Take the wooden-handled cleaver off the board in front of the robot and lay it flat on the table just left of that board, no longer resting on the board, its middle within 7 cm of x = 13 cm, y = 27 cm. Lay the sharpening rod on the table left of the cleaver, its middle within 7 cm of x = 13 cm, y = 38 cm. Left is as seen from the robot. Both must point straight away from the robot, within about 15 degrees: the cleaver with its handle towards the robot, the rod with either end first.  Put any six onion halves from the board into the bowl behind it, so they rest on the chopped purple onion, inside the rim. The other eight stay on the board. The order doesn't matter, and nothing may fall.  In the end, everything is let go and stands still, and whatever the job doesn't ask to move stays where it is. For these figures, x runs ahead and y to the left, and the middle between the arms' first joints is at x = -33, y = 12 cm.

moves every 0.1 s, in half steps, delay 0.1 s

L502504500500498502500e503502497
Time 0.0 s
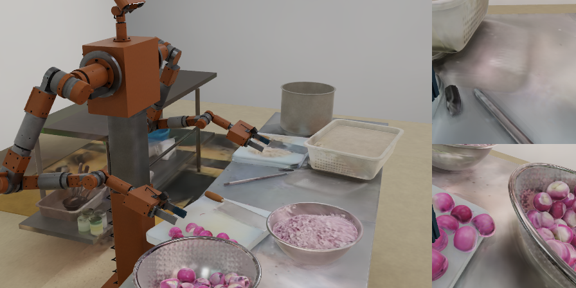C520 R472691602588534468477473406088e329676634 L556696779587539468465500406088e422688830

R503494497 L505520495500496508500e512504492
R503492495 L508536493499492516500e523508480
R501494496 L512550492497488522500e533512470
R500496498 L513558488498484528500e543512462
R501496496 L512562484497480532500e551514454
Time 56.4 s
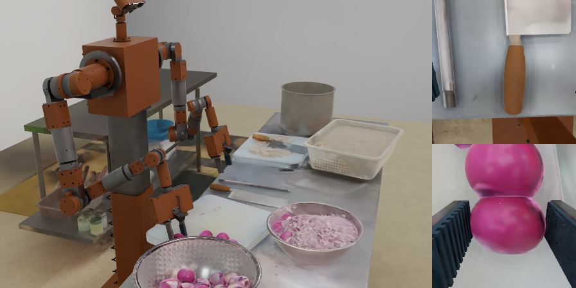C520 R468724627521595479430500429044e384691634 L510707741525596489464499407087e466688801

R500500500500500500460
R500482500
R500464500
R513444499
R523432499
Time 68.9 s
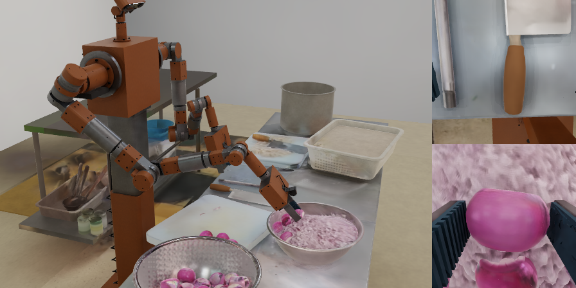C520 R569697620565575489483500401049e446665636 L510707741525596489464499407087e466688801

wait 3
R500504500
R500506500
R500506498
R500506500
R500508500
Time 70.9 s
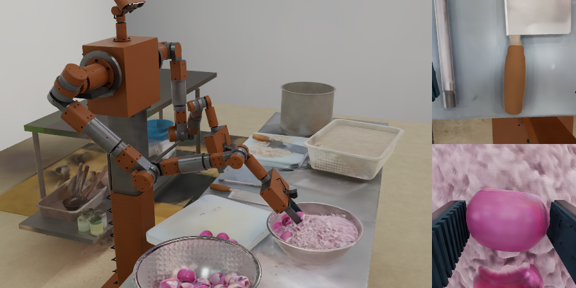C520 R570700620565575489483500401049e446666636 L510707741525596489464499407087e466688801

R500500500500500500509
R500502500500500500507
hold
hold
hold
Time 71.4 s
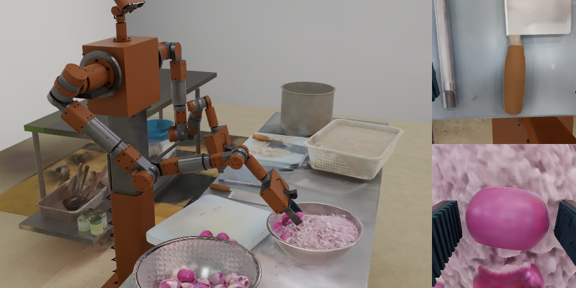C520 R570700620565575489483500401058e446665637 L510707741525596489464499407087e466688801

R496472501
R491448502
R467446499505514507505
R443456500509528516505
R438456503510532519500
R438456503510532519500
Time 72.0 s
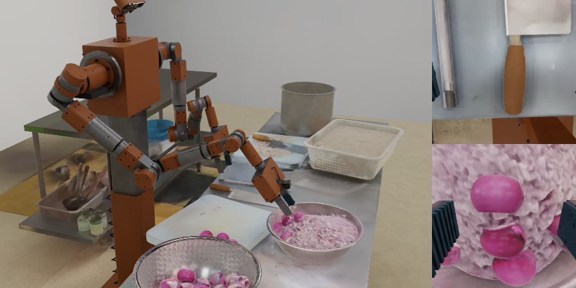C520 R559690620554582483467502406063e448664639 L510707741525596489464499407087e466688801

R469472503506518510500
R495490503
hold
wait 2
R490508498e492508500
R459528493503506503500e473528502
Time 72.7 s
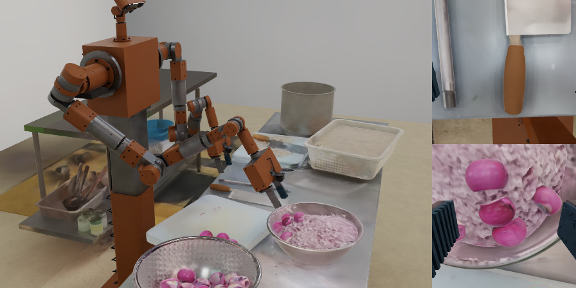C520 R554686620549585481460503409063e449663641 L510707741525596489464499407087e466688801

R416556490507514508500e446550505
R377578490508518510500e419568507
R346588493509522514500e395578510
R322590498509524516500e378578515
R309580504507524516500e365572518
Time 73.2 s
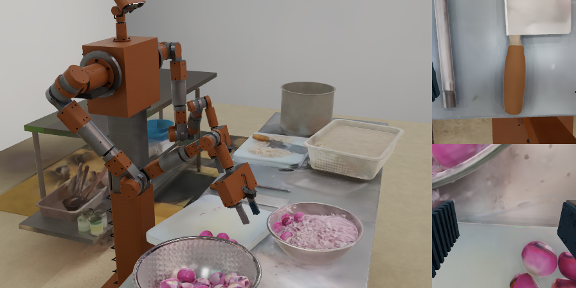C520 R525702619539590481446505416063e431676643 L510707741525596489464499407087e466688801

R306568509505522515500e359560519
R317552515505520513500e365546518
R338536518504516511500e382532517
R376522516502512509500e407520513
R424512510501506506500e445510507
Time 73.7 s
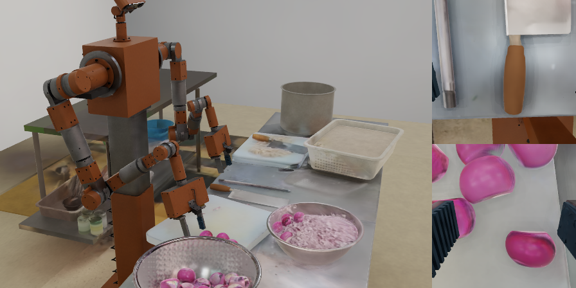C520 R477716622523595479430501428063e399689648 L510707741525596489464499407087e466688801

R471504504e481502504
R496500501
hold
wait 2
R501510496
R503520495502502500500
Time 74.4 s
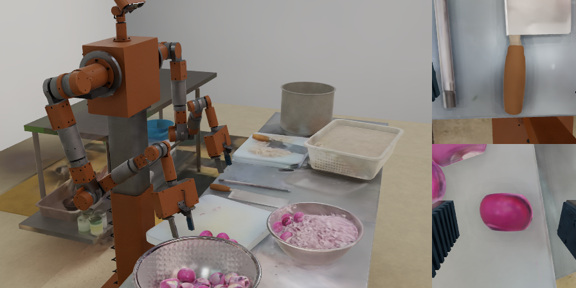C520 R474717622522595479430501429063e393690648 L510707741525596489464499407087e466688801

R502526498
R500528500
R500528500
R500520500
R498512500
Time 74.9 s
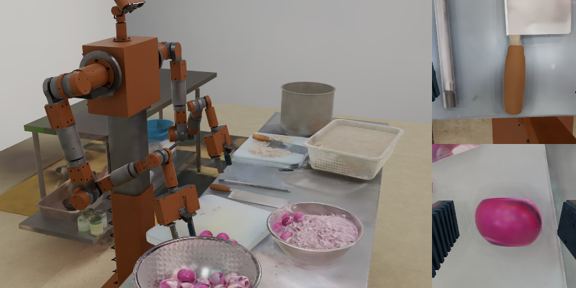C520 R474723622522595480429501429063e391690649 L510707741525596489464499407087e466688801

R498510500
R500506502500500500460
R500502500500500500460
R500500500500500500460
R500500500500500500460
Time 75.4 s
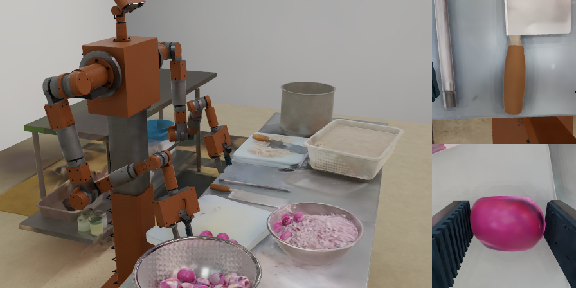C520 R474724622522595480429501429044e390690649 L510707741525596489464499407087e466688801

R500500500500500500460
R500500500500500500460
R500482500
R500464500
R513444499
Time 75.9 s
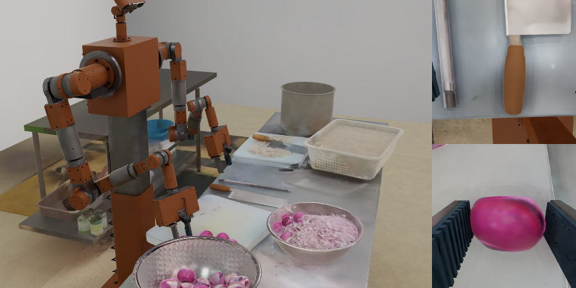C520 R473721622521596480430501429044e393690648 L510707741525596489464499407087e466688801

R523432497
R560432488500484492490
R591436485499468485490
R598438480499464485490
R598436480499464485490
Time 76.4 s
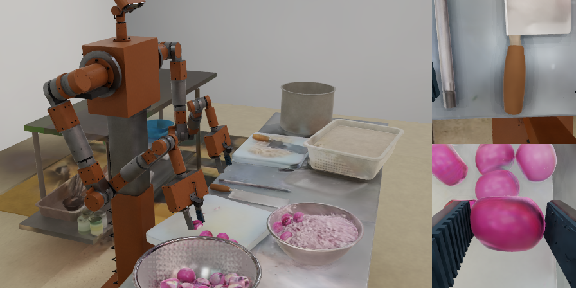C520 R487706621530594484442505419044e406687642 L510707741525596489464499407087e466688801

R598436480499466484490
R598438480499464484490
R598438480499464485490
R598436480499464485490
R556462488500480492490
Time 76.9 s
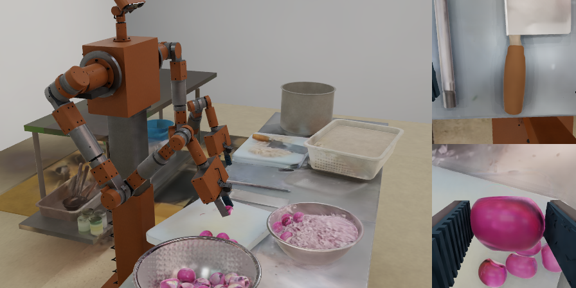C520 R513691616546589497474511404044e423680630 L510707741525596489464499407087e466688801

R513488495
hold
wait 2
R506502499500498498490e500500500
R521506496498492498490e507496495
R540510494498484498490e517488489
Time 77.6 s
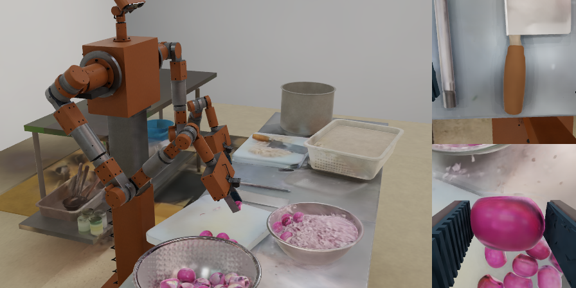C520 R519688615549587500481511403044e428677627 L510707741525596489464499407087e466688801

R559516492500478498490e526482485
R572518491501474496490e533476481
R580520489499470494490e536472477
R585522488500470492490e538468476
R585524488502472490490e538464476
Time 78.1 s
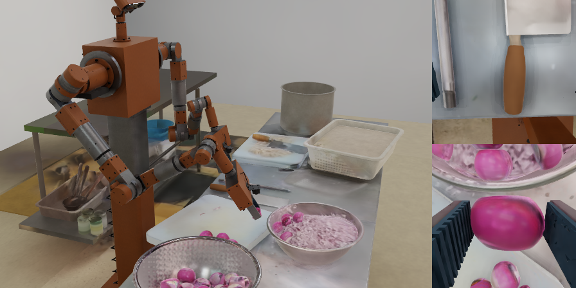C520 R539694613552585513508511401044e436671622 L510707741525596489464499407087e466688801

R583524487502472490490e538462474
R578522488503474488490e538460474
R570520487503478488490e534462477
R560518486501484488490e531464480
R552514487501488488490e526468483
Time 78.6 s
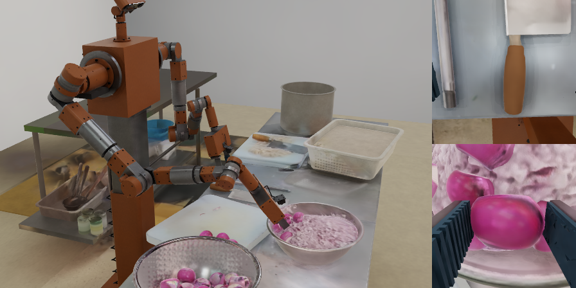C520 R558700610557578527530510405044e444662616 L510707741525596489464499407087e466688801

R539512490502490492490e522472484
R528506492501492494490e517476487
R517504496499496496490e510486494
R506502499e502496498
hold
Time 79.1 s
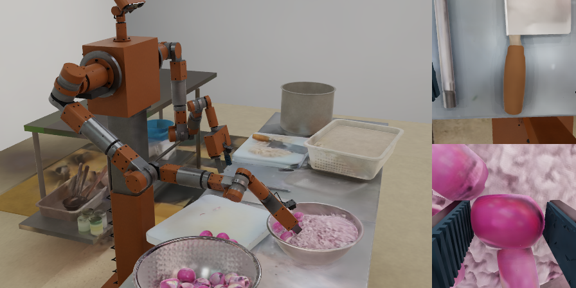C520 R565702608559575530536509407044e448657613 L510707741525596489464499407087e466688801

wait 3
R500504498
R500506500
R500506500
R500506500
R500508500
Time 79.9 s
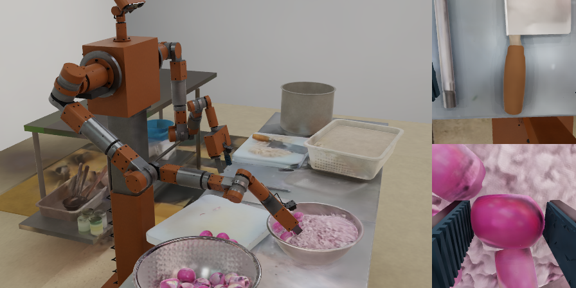C520 R565703608559575530536509407044e448657613 L510707741525596489464499407087e466688801

R500506500
R500506500
R500508500
R500506502
R500506502
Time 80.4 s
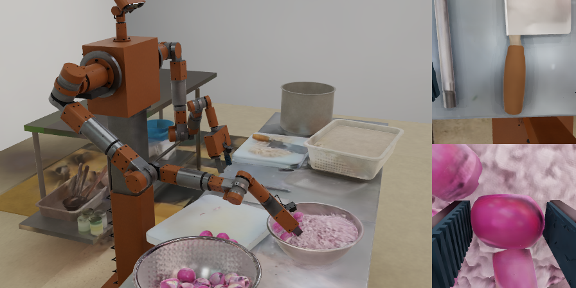C520 R565704608560575530536509407043e448657613 L510707741525596489464499407087e466688801

R500508500
R500506500
R500500500
R500500500
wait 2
R500502500500500500514
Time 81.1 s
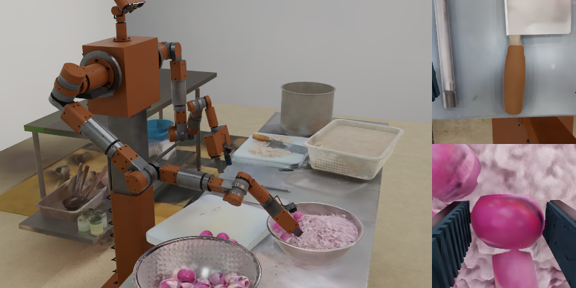C520 R566704608560574530536509407043e448657613 L510707741525596489464499407087e466688801

R500500500500500500509
R500500500500500500507
hold
hold
hold
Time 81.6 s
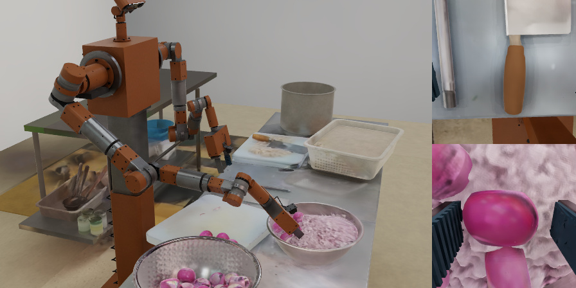C520 R566705607560574529535508407053e447658614 L510707741525596489464499407087e466688801

R497474497
R493448496
R475440513497516503535
R459442530493534505535
R450448540490538506525
R449446544492536507513
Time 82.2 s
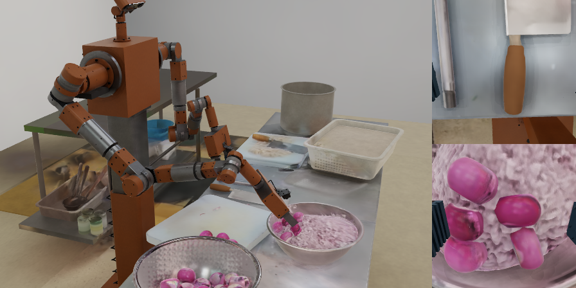C520 R557691611561578514516506401086e444663619 L510707741525596489464499407087e466688801

R452442543493536505500
R454442543493536505500
R476464527496520501500
R496488511
hold
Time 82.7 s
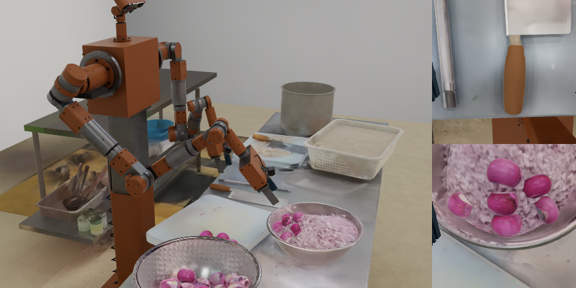C520 R549681620559581498494502400087e442668629 L510707741525596489464499407087e466688801

hold
hold
hold
hold
hold
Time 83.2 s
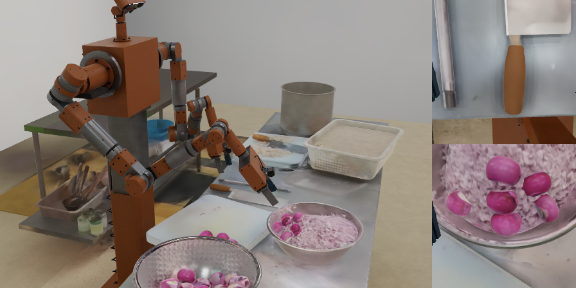C520 R549681620559581498494502400087e442668629 L510707741525596489464499407087e466688801

hold
hold
hold
hold
hold
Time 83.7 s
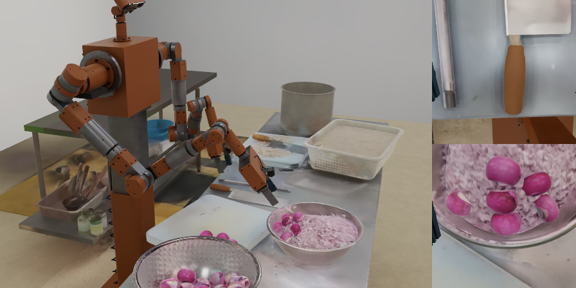C520 R549681620559581498494502400087e442668629 L510707741525596489464499407087e466688801

hold
hold
hold
hold
hold
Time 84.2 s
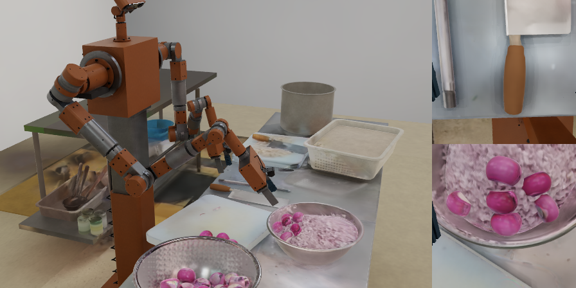C520 R549681620559581498494502400087e442668629 L510707741525596489464499407087e466688801

done
